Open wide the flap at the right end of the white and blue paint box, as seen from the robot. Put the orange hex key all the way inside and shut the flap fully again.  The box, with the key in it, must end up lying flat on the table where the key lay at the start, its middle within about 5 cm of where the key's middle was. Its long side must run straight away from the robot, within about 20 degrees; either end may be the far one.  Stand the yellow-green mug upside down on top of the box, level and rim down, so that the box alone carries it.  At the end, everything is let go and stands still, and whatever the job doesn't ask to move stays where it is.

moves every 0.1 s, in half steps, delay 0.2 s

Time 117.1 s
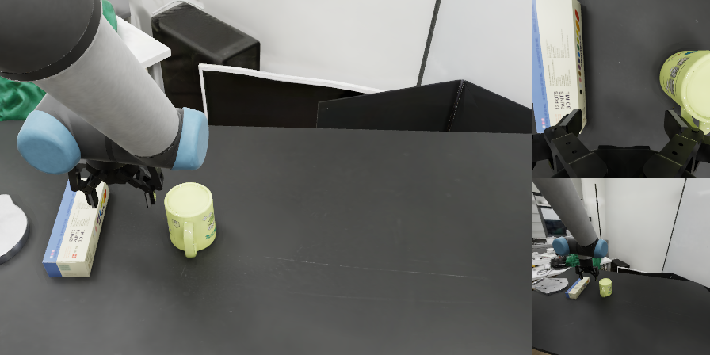C545 R441680411500600500600500503085

R469506513
R469504513
R469504513
R478502510
R478504508
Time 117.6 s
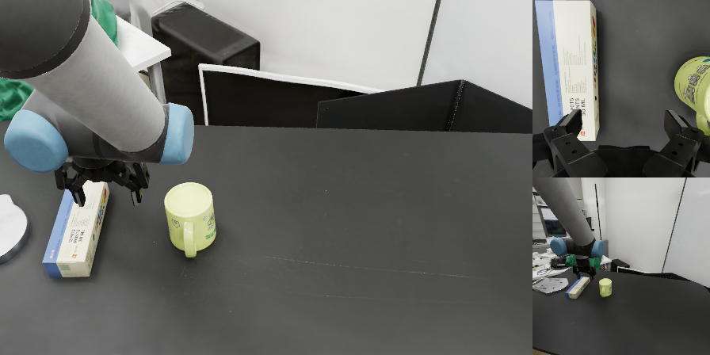C545 R434681414500600500600500503085

R476504510
R469506513
R469504513
R472504511
R474504510
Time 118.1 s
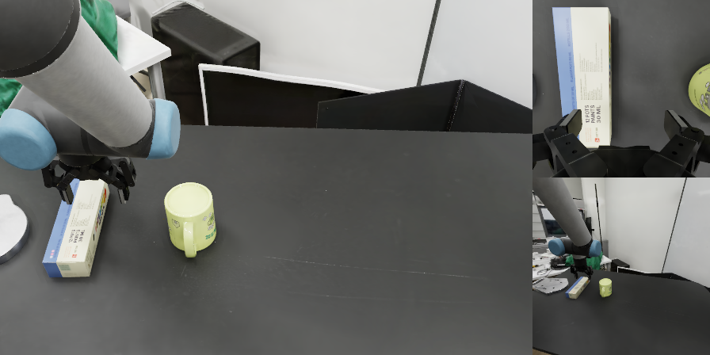C545 R428682416500600500600500503085

R478504510
R486502508
R487502506
R487502506
R483502507
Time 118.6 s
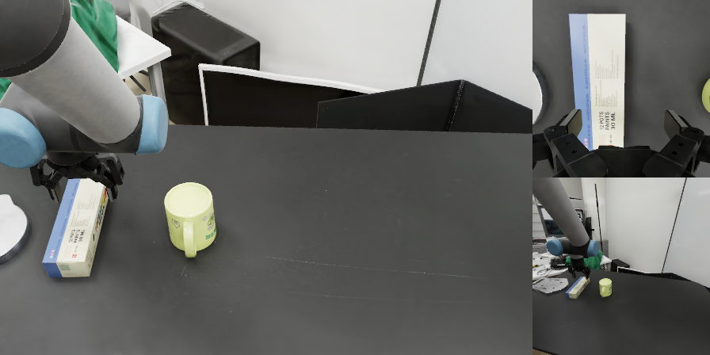C545 R423683418500600500600500503085

R485502507
R487502506
R489502506
R489500506
R489500506
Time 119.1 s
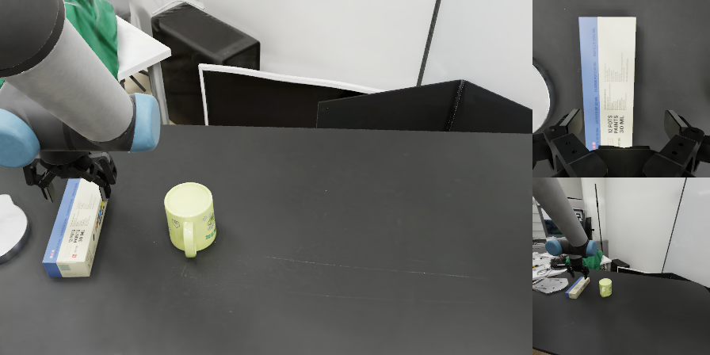C545 R420684419500600500600500503085

R491500505
R493502505
R493502505
R493500505
R495500503
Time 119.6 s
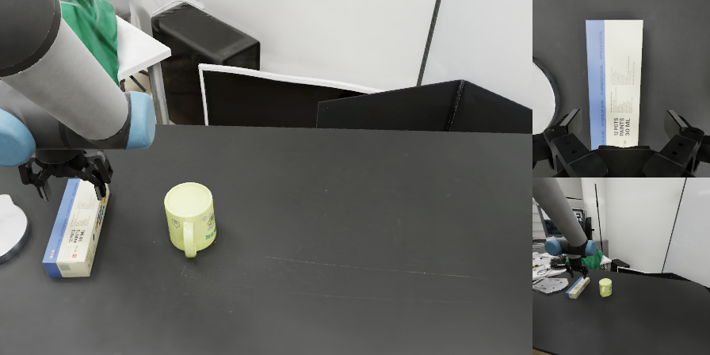C545 R418684420500600500600500503085

R495500503
R495500503
R495500505
R495500503
R495500503
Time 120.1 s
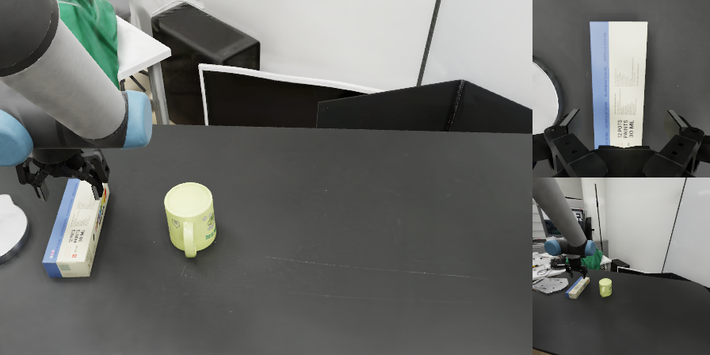C545 R416684420500600500600500503085

R495500503
R495500503
R495500503
R495500503
R495500503
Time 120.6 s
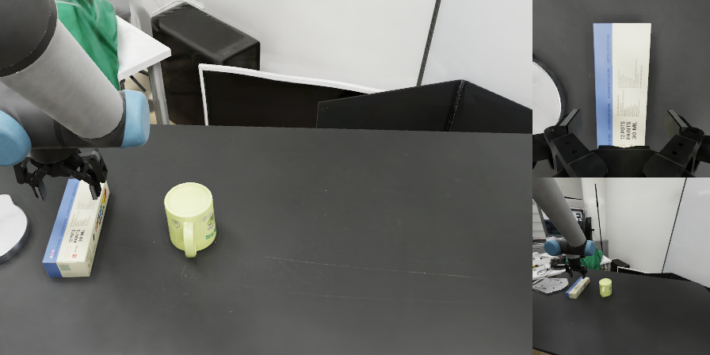C545 R415685420500600500600500503085

hold
hold
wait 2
R501538504
R501610504
R502640500
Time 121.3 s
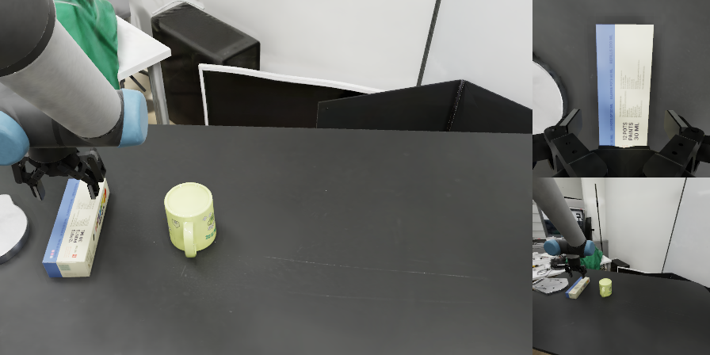C545 R415686421500600500600500503085

R502594498
R502528500
hold
hold
hold
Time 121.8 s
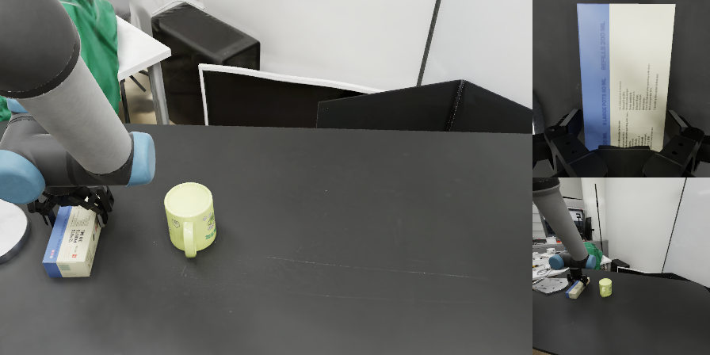C545 R415703421500600500600500503085

R500494500500500500470
R500490500500500500470
R500488500500500500473
R500488500500500500486
R500492500500500500486
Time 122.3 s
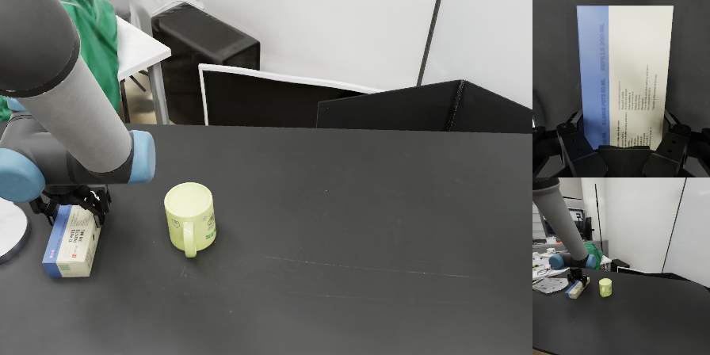C545 R415703421500600500600500503069

R500494500500500500486
R500494502
R500494500
R500494502
hold
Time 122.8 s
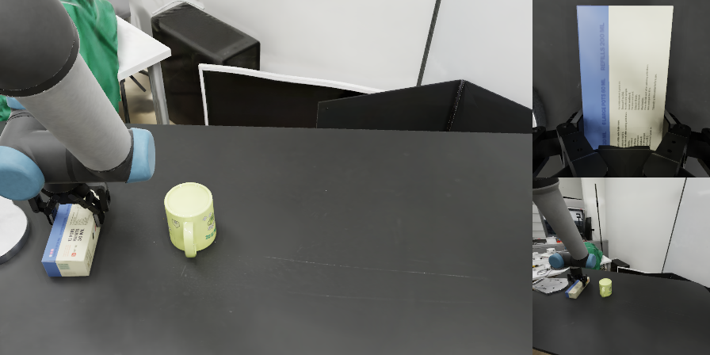C545 R415702421500600500600500503069

hold
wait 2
R506488499
R512478500
R522480500
R529490499
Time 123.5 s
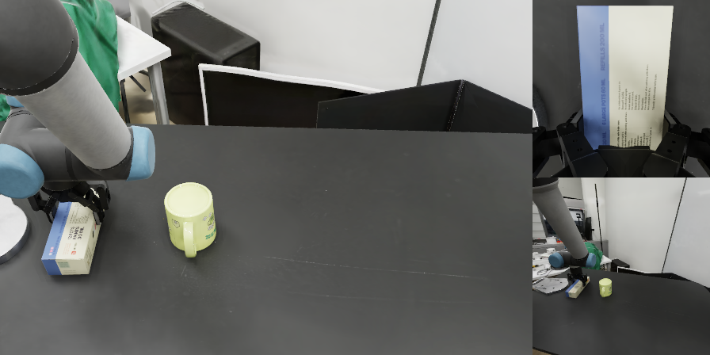C545 R416700421500600500600500503069

R535500498
R535500500
R533500499
R529498499
R527498498
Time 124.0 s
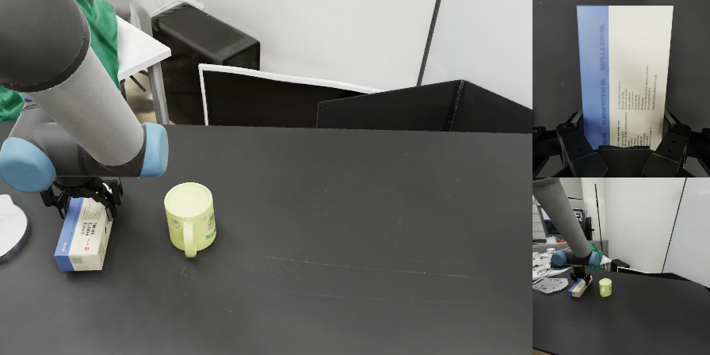C545 R422698421500600500600500503069

R516500499
R514502498
R514504498
R518506499
R516506499
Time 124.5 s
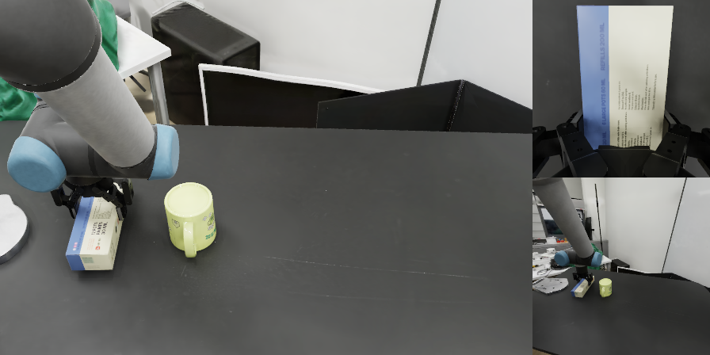C545 R426698421500600500600500503069

R514508498
R515510496
R513510496
R511510496
R509510495
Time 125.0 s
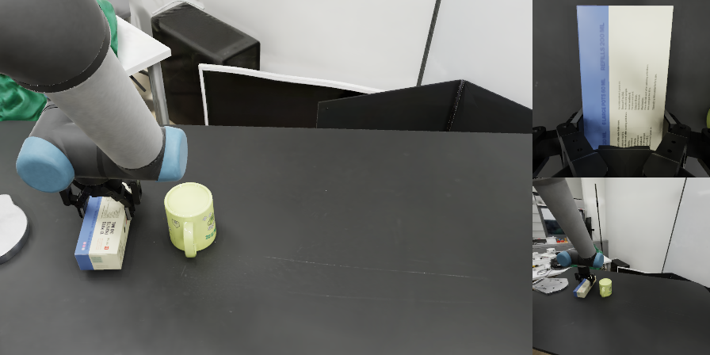C545 R430698422500600500600500503069

R509510495
R509512495
R509512495
R507512493
R507510493
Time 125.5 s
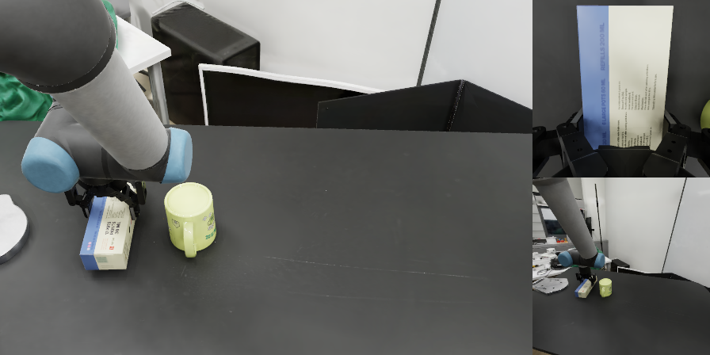C545 R432699422500600501600500503069

R505510495
R505510497
R503512496
R501512496
R501514496
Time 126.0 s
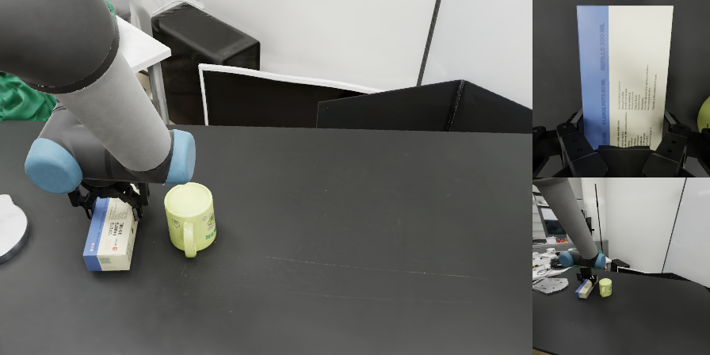C545 R433699422500600500600500503069

R501514496
R501514496
R501514496
R501514496
R501514496
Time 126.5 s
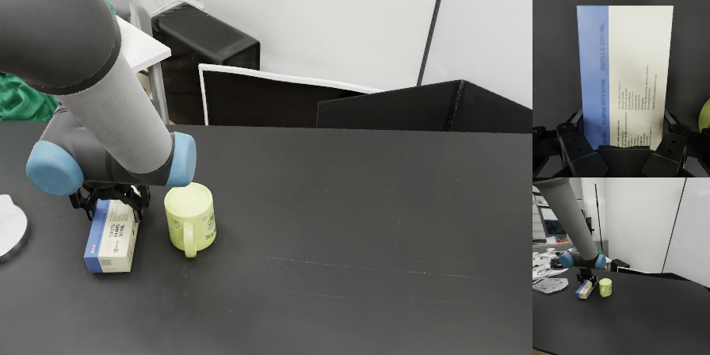C545 R433700421500600500600500503069

R499512496
R499510496
R501508496
R501508496
R501508496
R498506498
hold
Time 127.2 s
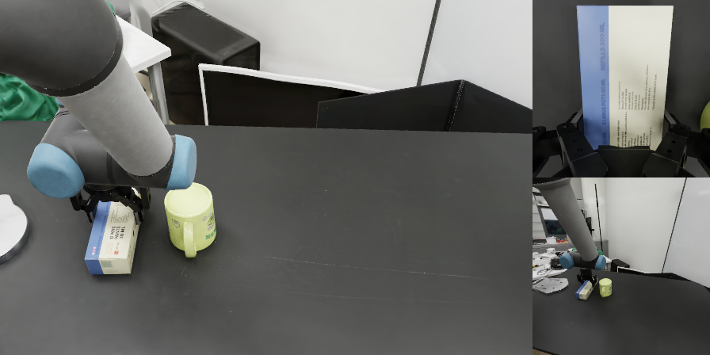C545 R433701421500600500600500503069

hold
hold
hold
R500500500500500500516
R500500500500500500516
R500500500500500500516
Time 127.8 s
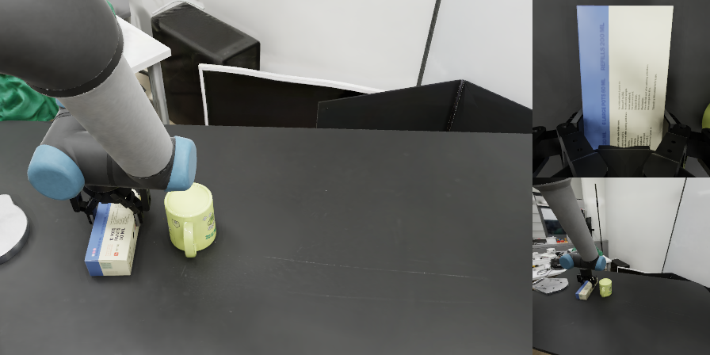C545 R433702421500600500600500503069

R500500500500500500507
hold
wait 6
R500480500
R500460500
R506420501
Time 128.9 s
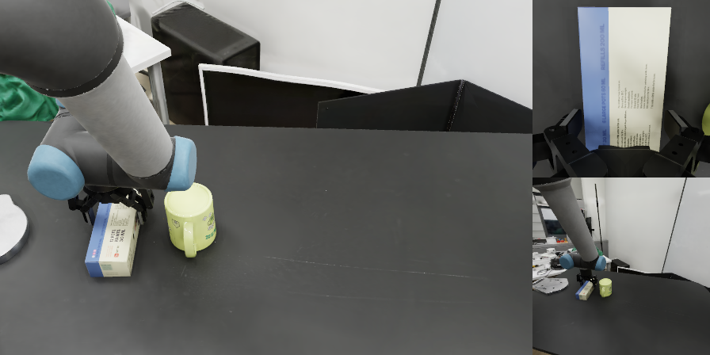C545 R433702421500600500600500503085

R512396500
R543386499
R572396496
R574436496
R553468497
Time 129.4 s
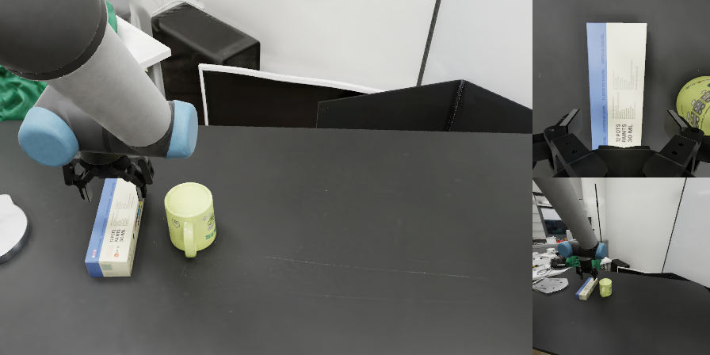C545 R437684421500600500600500503085

R535494498
R533494498
R535494498
R531494497
R531494497
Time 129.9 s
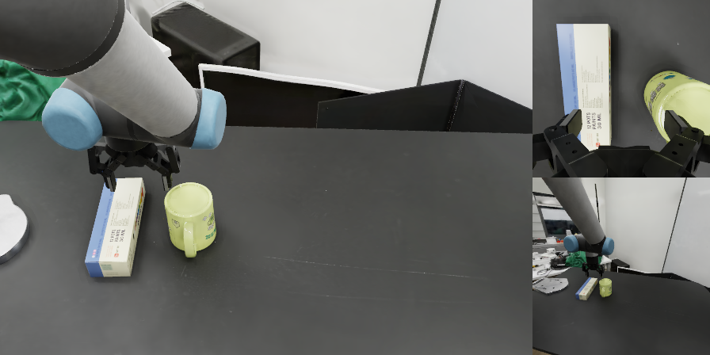C545 R449679420500600499600500503085

R531494499
R533494499
R533494499
R529494499
R526492500
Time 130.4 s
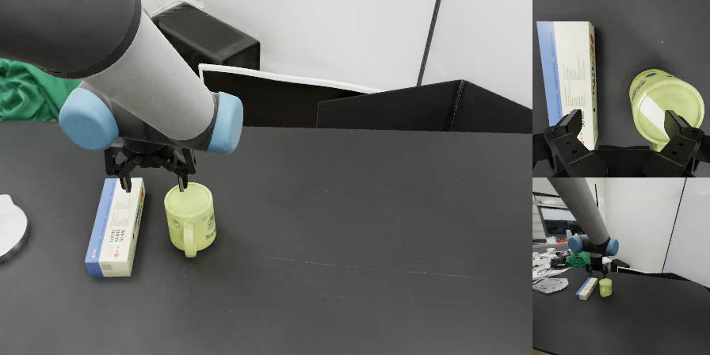C545 R455679420500600499600500503085

R522492500
R520492499
R520494499
R518494501
R518494501
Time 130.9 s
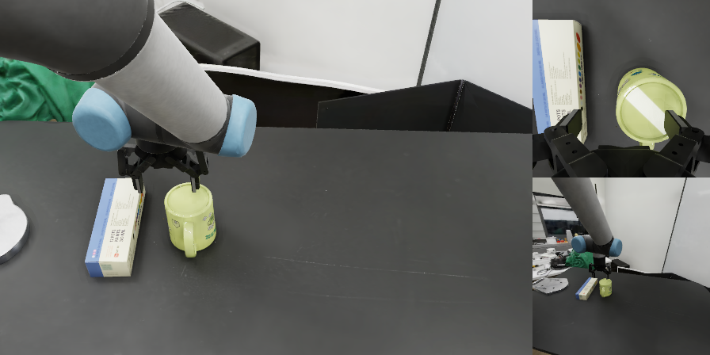C545 R460679419500600499600500503085

R514494500
R514494500
R512494500
R512494500
R512494500
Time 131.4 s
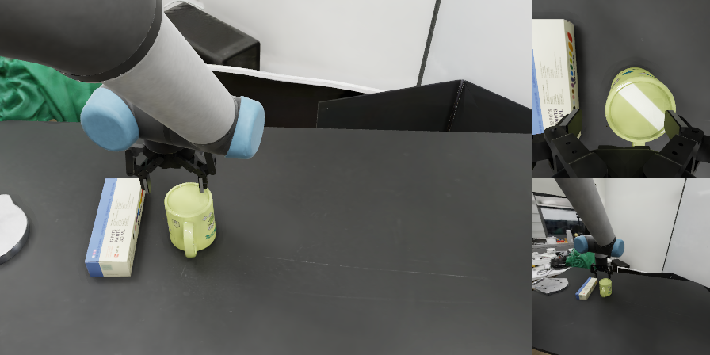C545 R463679419500600499600500503085

R510494500
R510494500
R508494499
R508494499
R508494501
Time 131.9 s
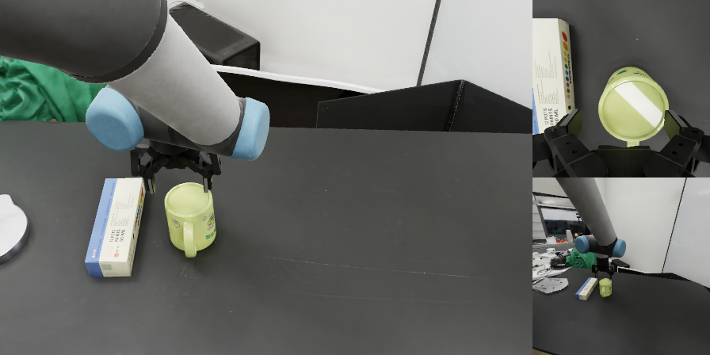C545 R465679419500600499600500503085

R508494501
R508494501
R508494499
R508494499
R508494499
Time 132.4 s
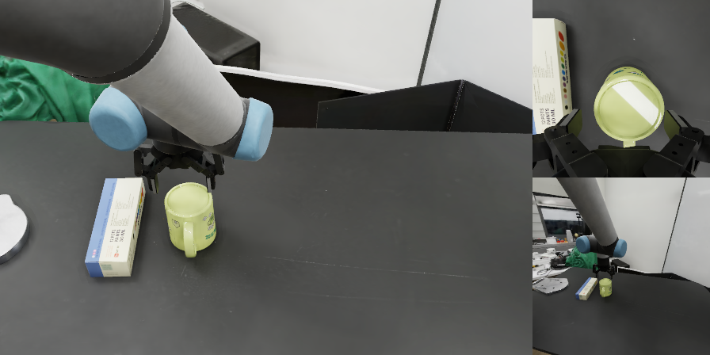C545 R466679419500600500600500503085

R506494501
R506494501
R506494501
R506494501
R504494501
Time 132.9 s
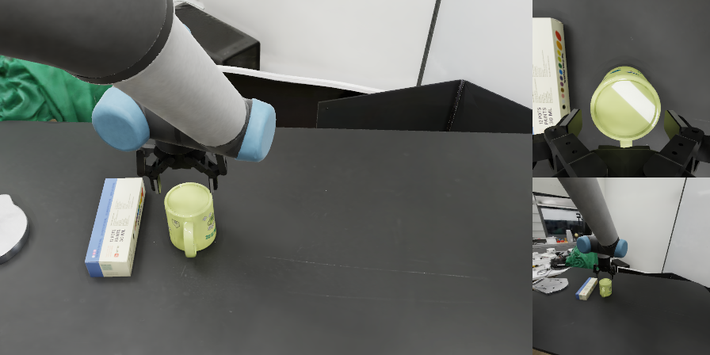C545 R467679419500600499600500503085

R502494500
R502494500
R502496500
hold
hold
hold
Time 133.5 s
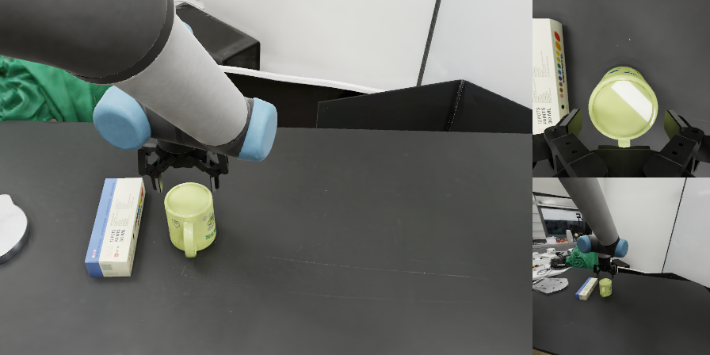C545 R468678419500600500600500503085

R500500498
R500502498
R501504496
R501504496
R499506496
R499506496
R499506496
R499508496
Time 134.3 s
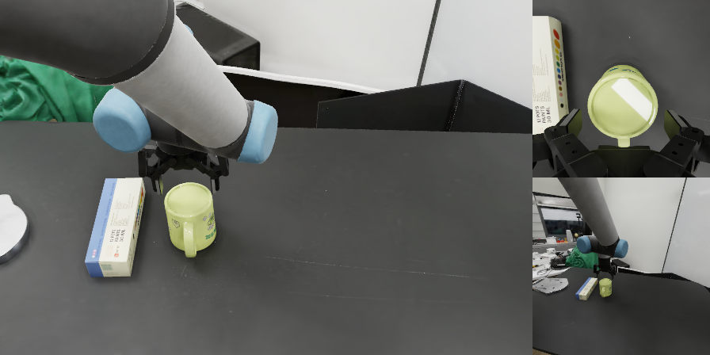C545 R468679418500600500600500503085

R501506496
R501508496
R501508494
R499508496
R499510494
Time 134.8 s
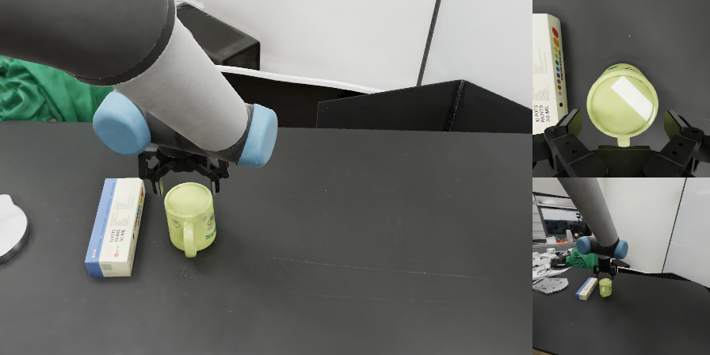C545 R468679418500600500600500503085

R499510494
R499510494
R499510494
R499510494
R499510494
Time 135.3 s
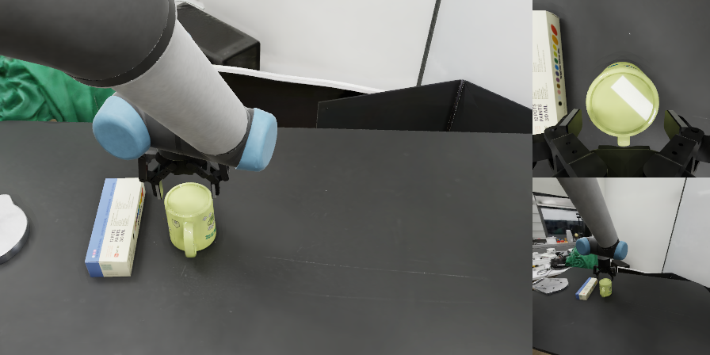C545 R468680417500600500600500503085

R499510494
R499512494
R499512494
R499512494
R501510494
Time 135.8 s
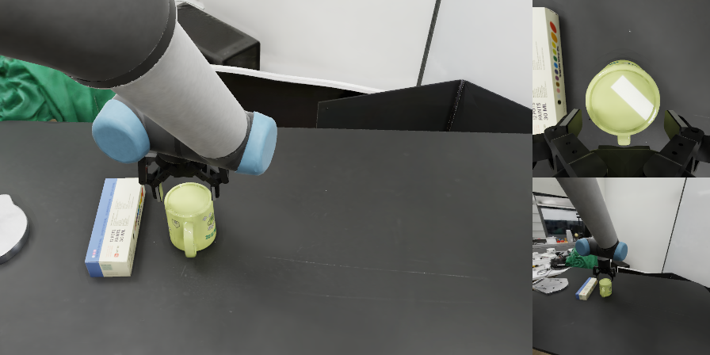C545 R468681416500600500600500503085

R501512494
R499512494
R499512494
R499512494
R499512494
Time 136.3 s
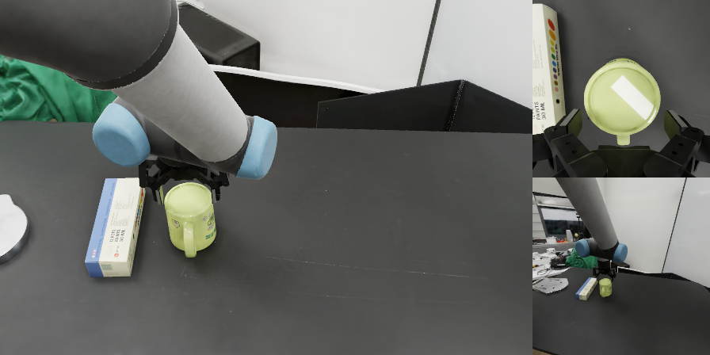C545 R468682415500600500600500503085

R499512494
R499512494
R499512494
R499512492
R499512492
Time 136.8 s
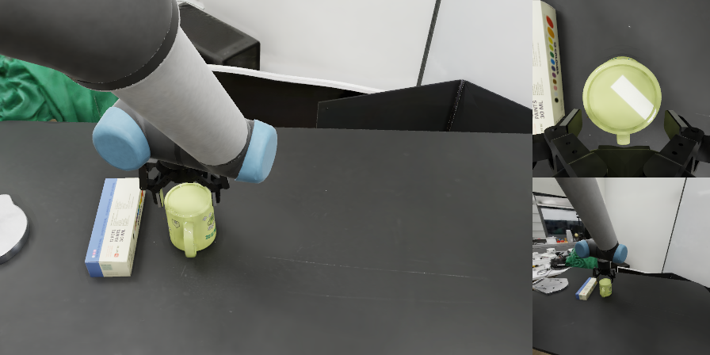C545 R468683414500600500600500503085

R499512494
R499512496
R498512498
R498512500
R498512500
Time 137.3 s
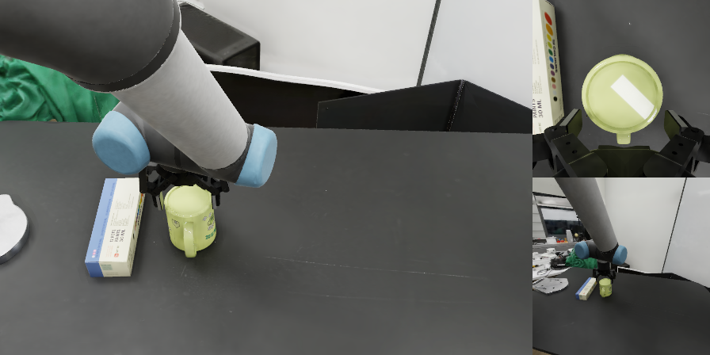C545 R468684414500600500600500503085

R498512500
R500512502
R498512502
R498512502
R498512502
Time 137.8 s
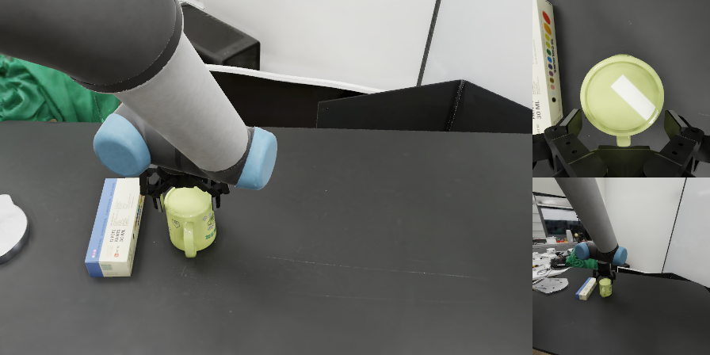C545 R468685414500600500600500503085

R500512502
R500512502
R500512502
R498512502
R498510502
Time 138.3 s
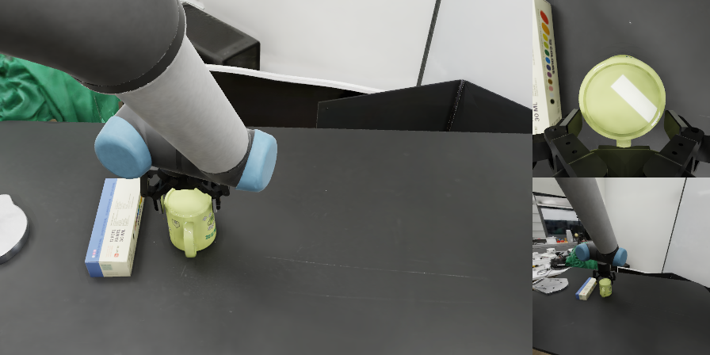C545 R468686414500600500600500503085

R499510504
R499510504
R499512504
R498510502
R499510504
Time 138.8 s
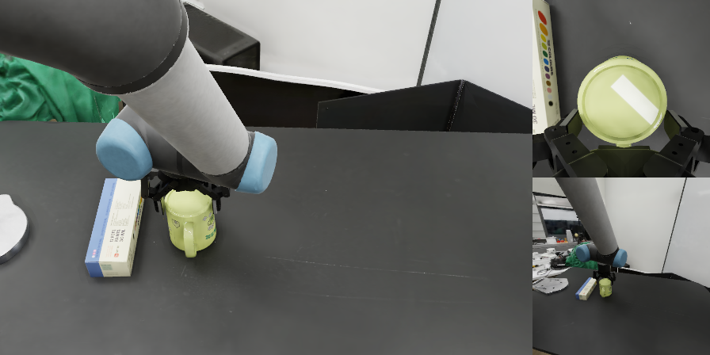C545 R468687414500600500600500503085

R499508506
R499508506
R497508506
R497508506
R497508508
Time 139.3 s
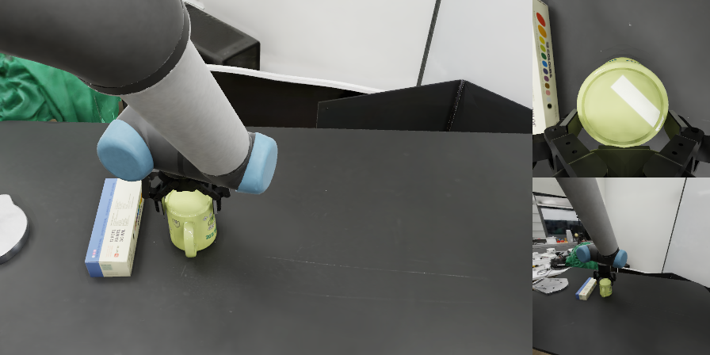C545 R468688415500600500600500503085

R499508506
R499508506
R497508506
R497508506
R497508506
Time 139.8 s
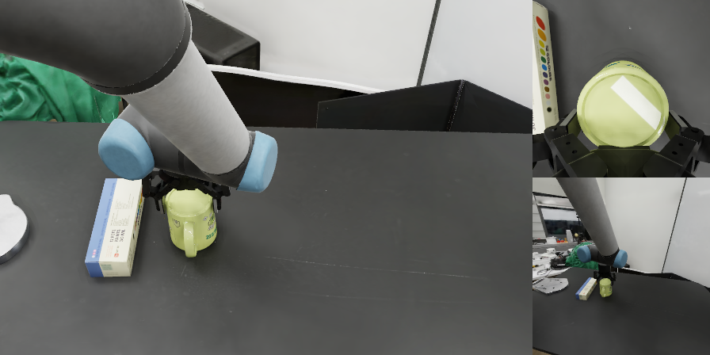C545 R468688416500600500600500503085

R499508506
R497508506
R497510506
R497510506
R499508506
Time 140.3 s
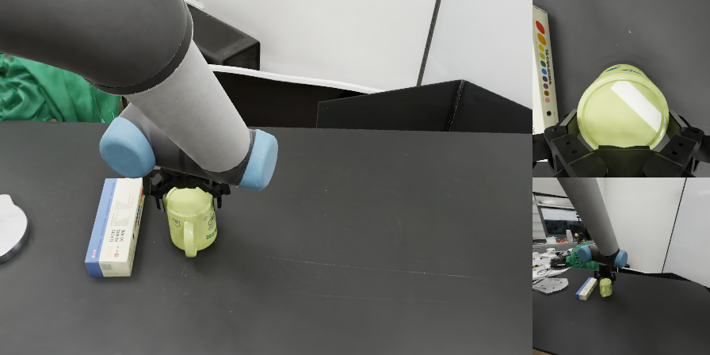C545 R468689417500600500600500503085

R497508506
R497508506
R497508504
R498506502
R498506500
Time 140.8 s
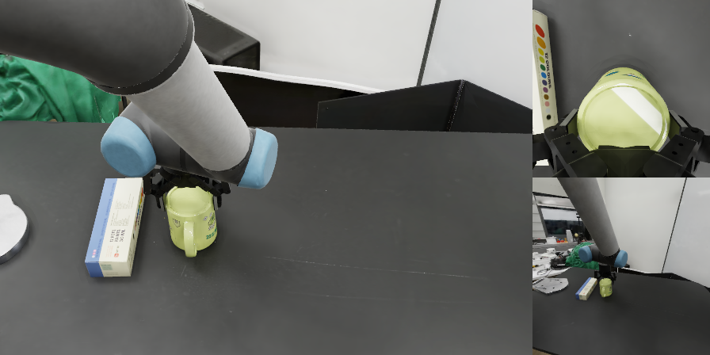C545 R468689419500600500600500503085

R498506500
R498504500
hold
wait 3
R500502500500500500475
R500502500500500500475
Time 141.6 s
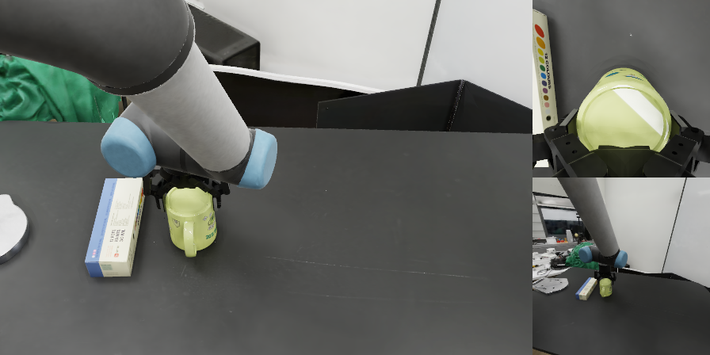C545 R468690419500600500600500503085

R500498500500500500477
R500496500500500500478
R500496500500500500478
R500494500
R500496500
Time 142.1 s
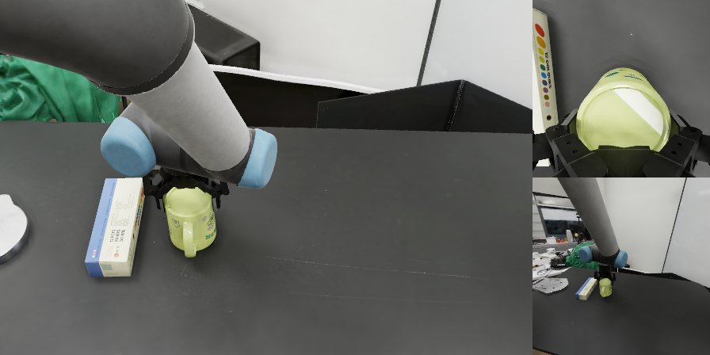C545 R468690418500600499600500503082

R500496502
R500496502
R500496502
R502496500
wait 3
R500474500
R500450500
R479416503
R459402503
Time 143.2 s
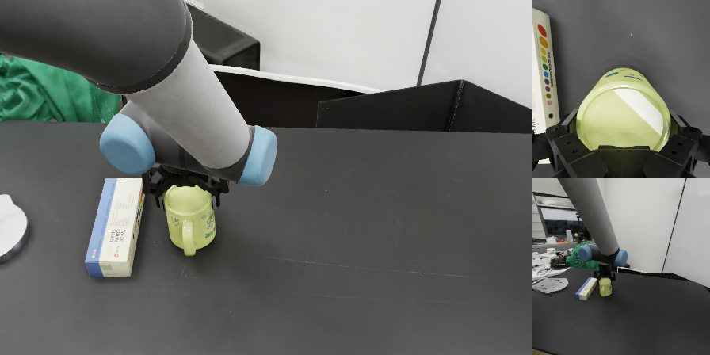C545 R468687418500600500600500503082

R463428504
R483466503
hold
hold
hold
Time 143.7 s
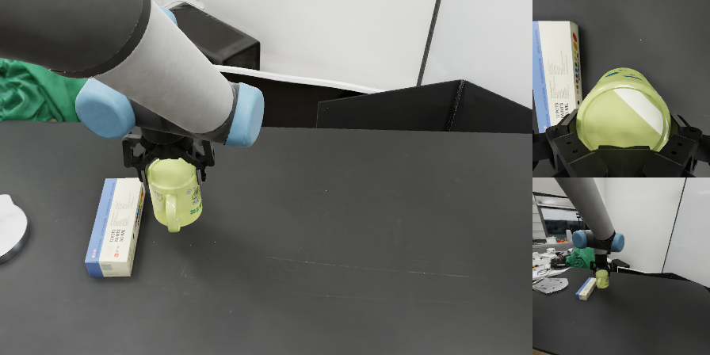C545 R462673419500600500600500503082

hold
R488500500
R475502502
R467502502
R467502502
R467502501
R465502500
R467502502
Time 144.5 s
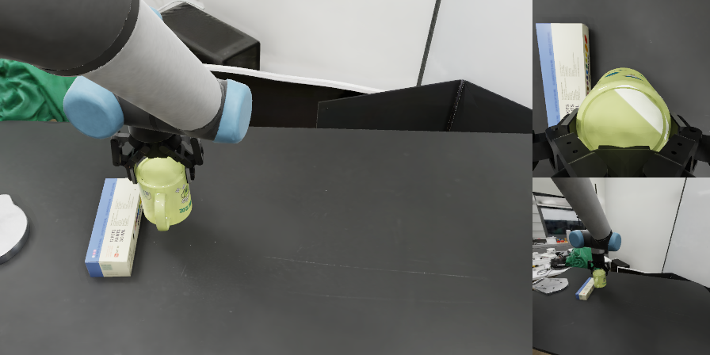C545 R456673419500600500600500503082

R467502502
R467502502
R465504500
R465504500
R465504500
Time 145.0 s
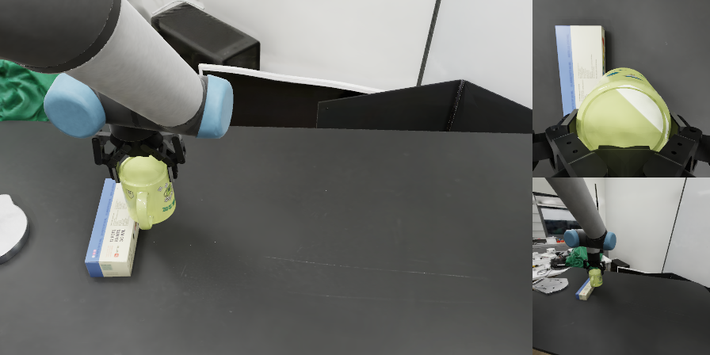C545 R450673420500600500600500503082

R467504501
R471506501
R480506501
R482510501
R482512499
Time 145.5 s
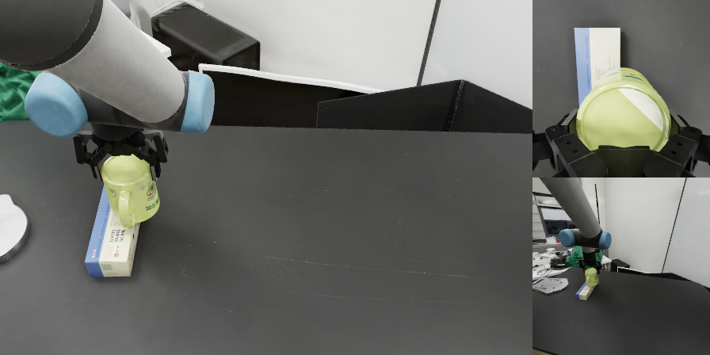C545 R443673420500600500600500503082

R480514499
R484512499
R486512500
R487512502
R487510502
